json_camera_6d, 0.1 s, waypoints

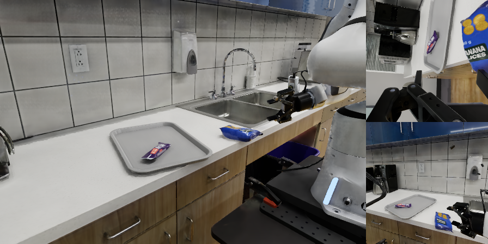R 342 -44 968, -95 27 -12, 17 83 54, 75. Camera 397, 0 -95 -32
{"arm": {"position": [0.342, -0.044, 0.968], "rotation": [-0.247, -0.495, 0.833, 0.167, 0.825, 0.540], "gripper": 0.075}}

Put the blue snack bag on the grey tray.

{"arm": {"position": [0.358, -0.004, 0.965], "rotation": [0.120, -0.384, 0.915, 0.134, 0.920, 0.368], "gripper": 0.074}}
